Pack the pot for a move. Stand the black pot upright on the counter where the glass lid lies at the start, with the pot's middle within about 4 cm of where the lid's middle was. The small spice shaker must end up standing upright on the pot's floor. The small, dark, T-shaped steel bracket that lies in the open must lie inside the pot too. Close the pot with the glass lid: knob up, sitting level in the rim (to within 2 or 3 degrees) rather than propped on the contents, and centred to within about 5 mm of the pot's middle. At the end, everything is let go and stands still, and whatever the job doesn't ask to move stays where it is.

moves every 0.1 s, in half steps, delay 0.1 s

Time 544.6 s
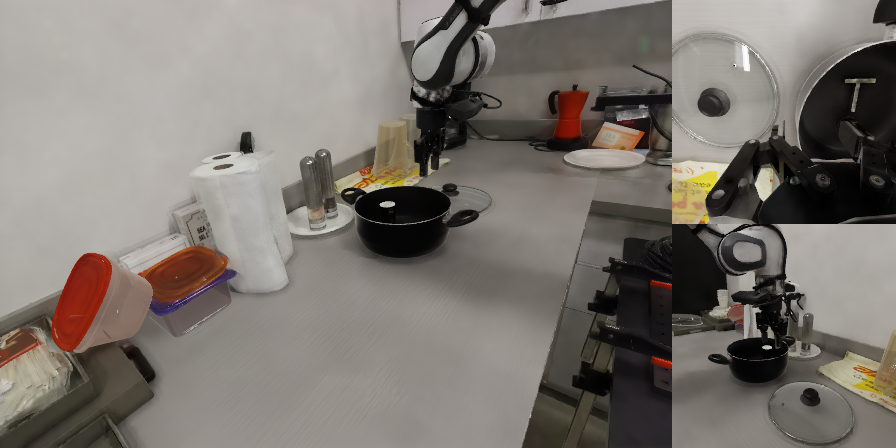C526 R556574461498600502437501422061e613454369

R553514577495500497515
R553518577495500497509
R552524576495500497509
R550530575
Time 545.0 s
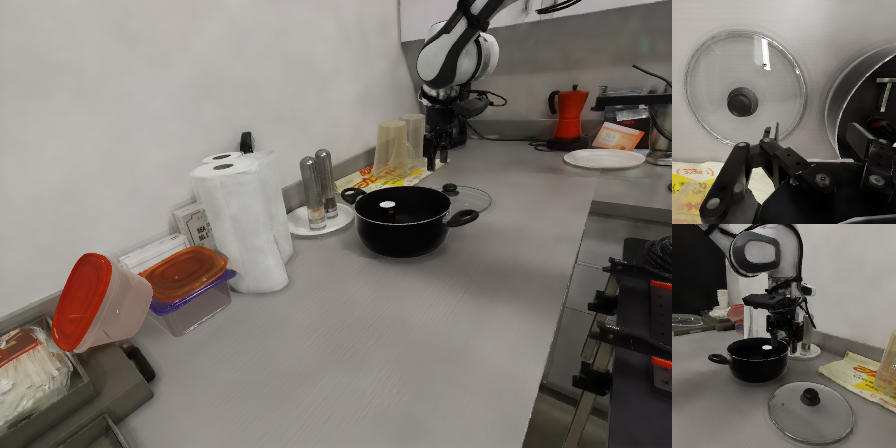C526 R564575472498600502437500422075e614458375

R550536575
R546538570
R533532553
R528530547498500496505
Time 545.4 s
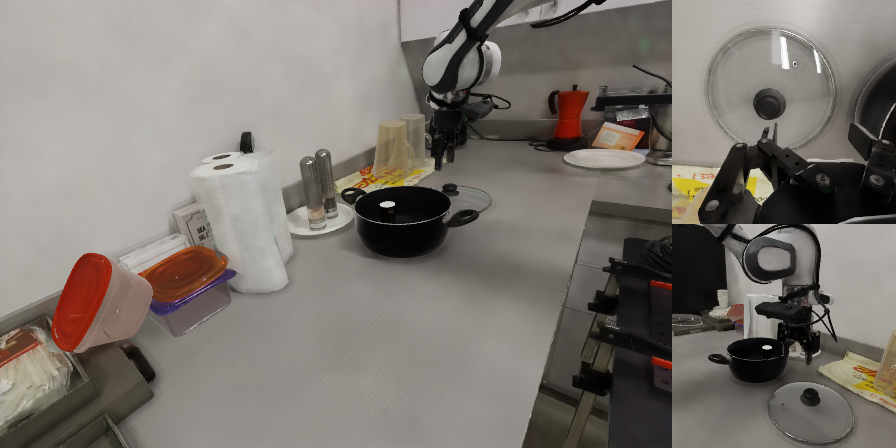C526 R572579482498600502437500422078e615463381

R524524539498500496505
R522522535
R521518532
R517516524
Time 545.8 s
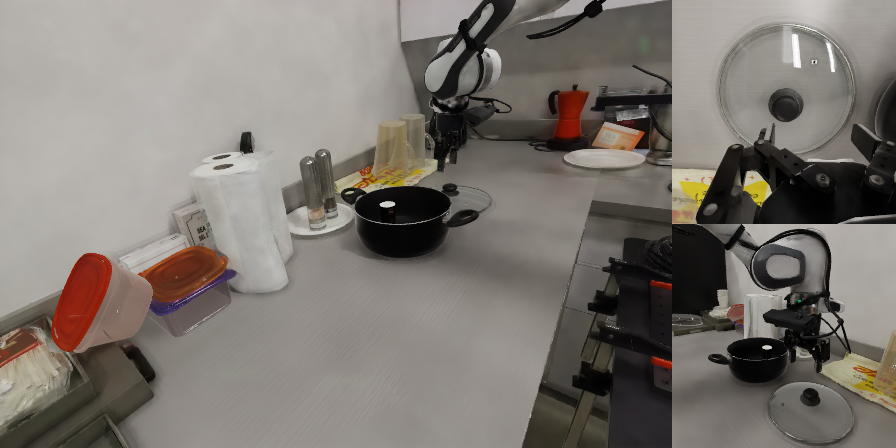C526 R576583489499600502437501422083e615468385

R515514520
R513512516
R513512516
R516510516
